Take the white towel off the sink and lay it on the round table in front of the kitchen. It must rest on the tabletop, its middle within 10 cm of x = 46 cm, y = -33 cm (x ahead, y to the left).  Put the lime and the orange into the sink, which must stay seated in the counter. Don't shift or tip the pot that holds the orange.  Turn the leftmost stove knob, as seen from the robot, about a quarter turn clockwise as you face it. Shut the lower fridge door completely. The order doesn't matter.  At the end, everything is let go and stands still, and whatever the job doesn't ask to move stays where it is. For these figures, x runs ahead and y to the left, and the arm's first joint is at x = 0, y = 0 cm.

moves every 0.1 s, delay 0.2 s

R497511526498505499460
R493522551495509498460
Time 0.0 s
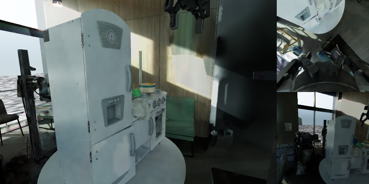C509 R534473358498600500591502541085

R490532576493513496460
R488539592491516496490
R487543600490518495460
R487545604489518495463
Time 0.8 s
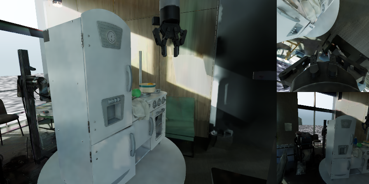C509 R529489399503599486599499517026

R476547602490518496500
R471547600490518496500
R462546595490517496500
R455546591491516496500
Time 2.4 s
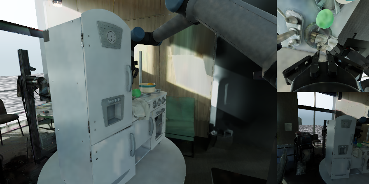C509 R482522465503594467598491482024

R491505499
R495504498
R497503498
R498503497
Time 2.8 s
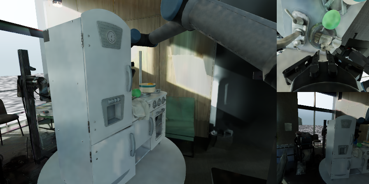C509 R478523466503594467598491482024

R498503498
R499502498
hold
hold
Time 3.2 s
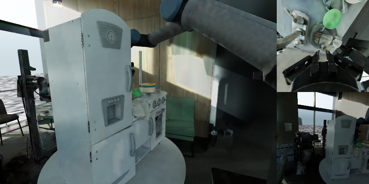C509 R478523465503594466598490482024

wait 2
R501514496
R501528491
R502537488
R502540486
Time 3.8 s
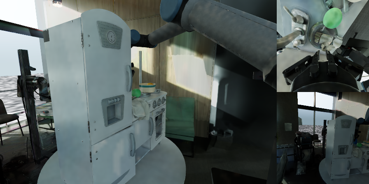C509 R478526465503594466598490483024

R502537486
R501533486
R501528488
R501524490
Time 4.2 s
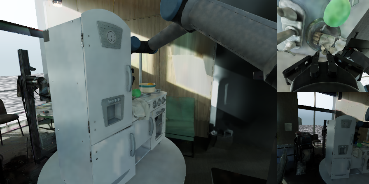C509 R478536461503594466598490483024

R501518492
R500513494
R500507496
R500503498
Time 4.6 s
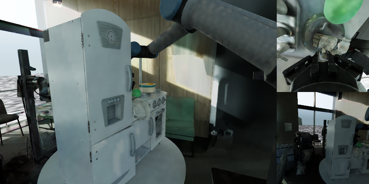C509 R478542459503594466598490483024

R500501498500500500476
R500500498500500500476
R500500498499500500476
R500500498
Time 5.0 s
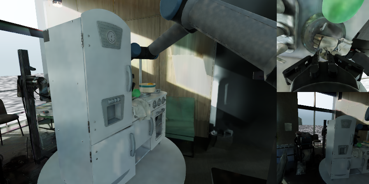C509 R478543459503594466598490482019

R500500498499500500485
R500500499500500500487
R500500499500500500487
R500500500500500500487
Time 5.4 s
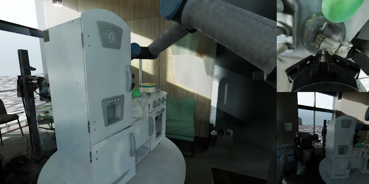C509 R478543458503594466598490482013

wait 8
R504488508502493502490
R508476516504485503490
R512463524506477505490
R515451530508470506490
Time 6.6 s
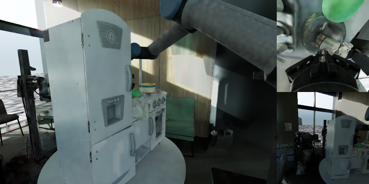C509 R478542459503594466598491485012

R516441531510463508490
R516433529511458509490
R515429525513454509490
R515426522513451510490
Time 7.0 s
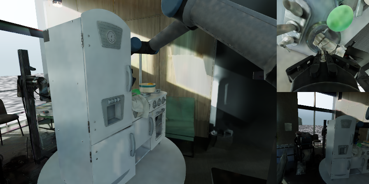C509 R481531464506596473599497511010

R514424520514450510490
R514424519514449510490
R522426514514450510490
R530428509514450510490
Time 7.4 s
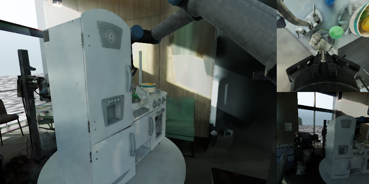C509 R484512469505599487584503555010

R551445494511460508490
R569461481509470505490
R584479469506482503490
R593492460504490501490
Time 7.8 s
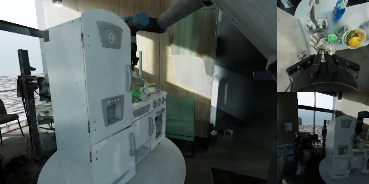C509 R494499468501600497559502580010

R598501455503495500490
R600507453
R598519453
R596530453
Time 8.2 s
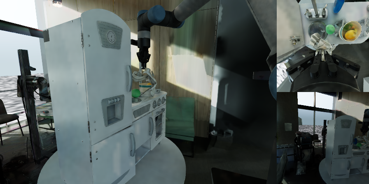C509 R516498458500600499554501584010

R583551459
R572569464
R552587473
R535599481
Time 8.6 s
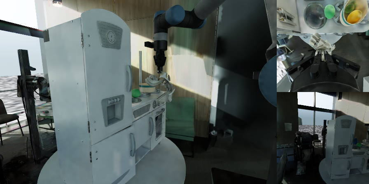C509 R534507448500600499554501584010

R521607489
R511612494
R505616496
R503617498
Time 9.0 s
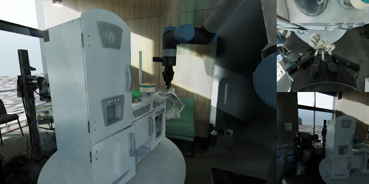C509 R541531444500600500554500584010

R501618498
R500618498
R499618498
R499619498
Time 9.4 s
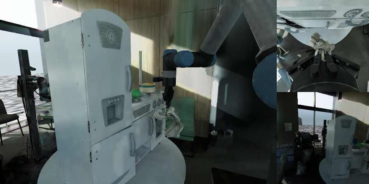C509 R541563443500600500554500584010

R499616496
R499614495
R499607492
R499600490
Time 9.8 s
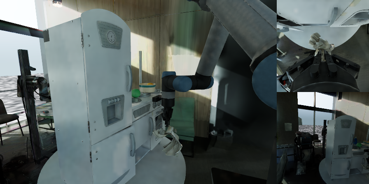C509 R540591442500600500554500584010

R499591487
R500583484
R500575482
R501568480
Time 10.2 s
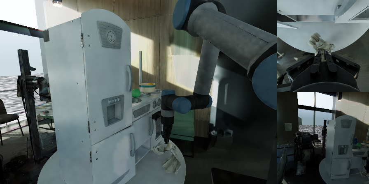C509 R540614439500600500554500584009

R501563479
R501560478
R501555479
R501551480
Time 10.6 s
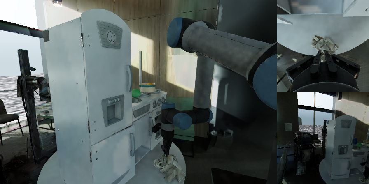C509 R539628434500600500554500584011

R501540484
R501532487
R502521491
R500500500
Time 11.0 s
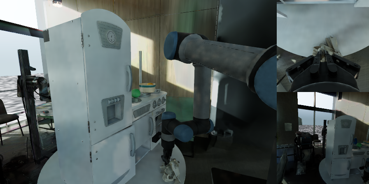C509 R539639430500600501554499584011

R500500500500500500490
R500493500
R500493500
R500494500
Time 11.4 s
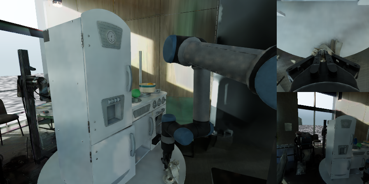C509 R539639430499600501554499584010

R500494500
R500495500
R500496500
R500497500
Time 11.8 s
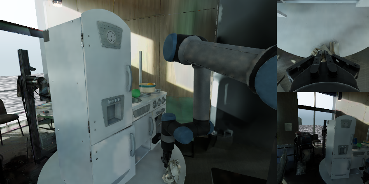C509 R539638430499600501554499584010

R500498500
hold
hold
hold
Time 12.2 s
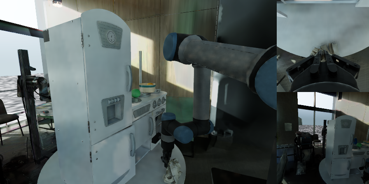C509 R539637430499600501554499584010

hold
hold
hold
hold
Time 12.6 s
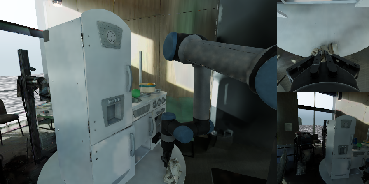C509 R539637430499600501554499584010

hold
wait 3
R495492504503500506490
R490485508507500511490
R482485515510500517490
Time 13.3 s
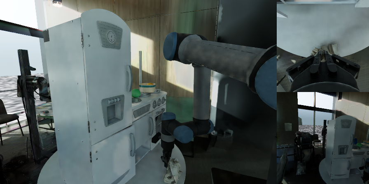C509 R538637431498600502554499584010

R475487521512500520490
R473492524512501521490
R473496523512501519490
R478499519509501516490
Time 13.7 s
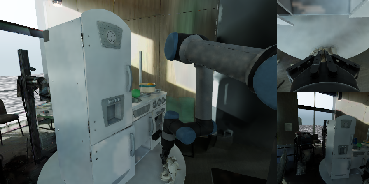C509 R534634434485598510554500584010

R483500515507500512490
R489501510505500508490
R494501506503500505490
R498502503
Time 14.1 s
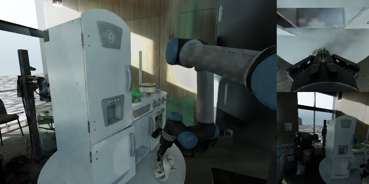C509 R528633439473595517554500584009

R500502502
R501502501
R501502501
R501502501
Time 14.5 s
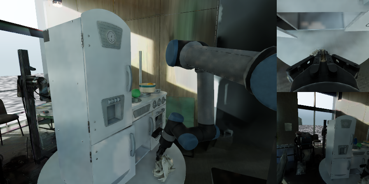C509 R527633439471594518554500584009

hold
hold
hold
hold
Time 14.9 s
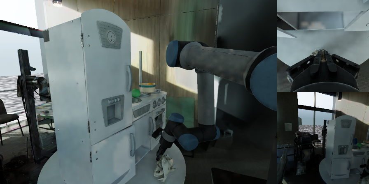C509 R528633439471594519554500584009

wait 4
R500500499
R501501498
R501502498
R502502498
R502503498
R503503498
R503504497
R503503497
R503504497
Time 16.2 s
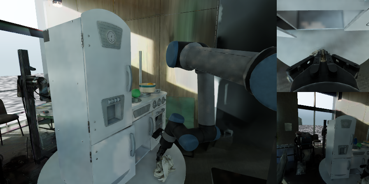C509 R528634439471594519554500584009

R503504497
R503504497
R503504497
R503504496
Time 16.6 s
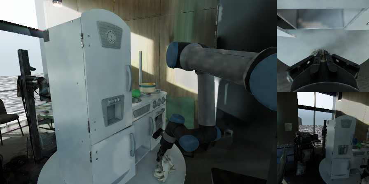C509 R528635439471594519554500584009

R503505496
R500500500
hold
R500499500
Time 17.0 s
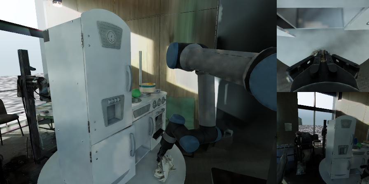C509 R529635439471594519554500584009

hold
hold
hold
hold
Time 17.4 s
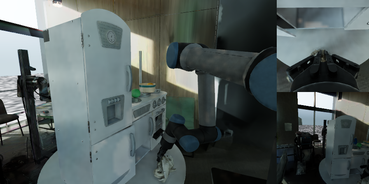C509 R529635439471594519554500584009

R500499500501500500519
R500499500501500500519
R500499500501500500519
R500500500500500500519
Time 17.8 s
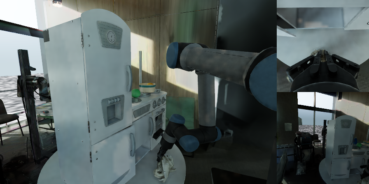C509 R529635439471594519554500584009

R500500499500500500514
hold
hold
hold
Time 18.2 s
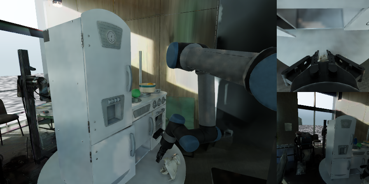C509 R529635439471594519554500584028

hold
hold
hold
hold
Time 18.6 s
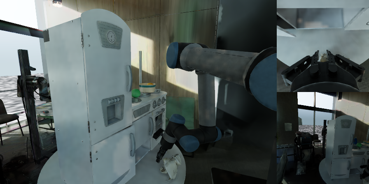C509 R529635439471594519554500584028

hold
hold
hold
hold
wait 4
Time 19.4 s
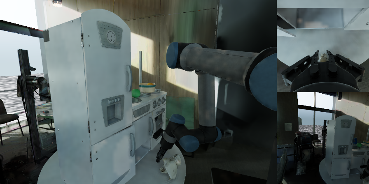C509 R529635439471594519554500584028

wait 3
R499479498
R498458497
R494439491501500501500
R490425486502500503500
R479426470506500509472
